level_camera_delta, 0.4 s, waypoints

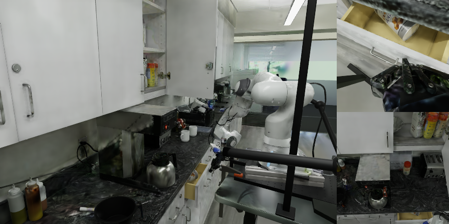R 311 773 1494, -55 83 -6, -3 5 100, 0. Camera 699, 0 22 98, 100 0 0

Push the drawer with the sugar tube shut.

R437512531502513511499
